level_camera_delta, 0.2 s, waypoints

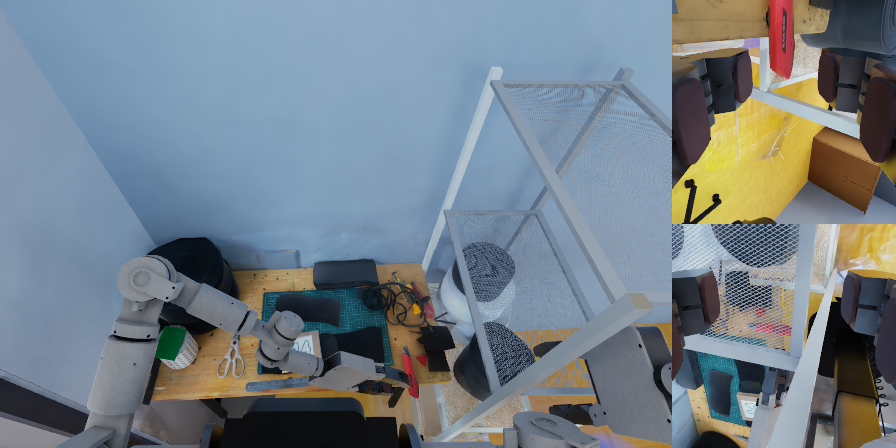R 465 778 221, -1 96 27, 2 27 -96, 101. L 196 1136 307, 80 61 0, 60 -79 5, 63. Camera 1195, 1 77 64, 100 -1 0

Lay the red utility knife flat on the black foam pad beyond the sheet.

R499498502500500500500 L498502500501500500500
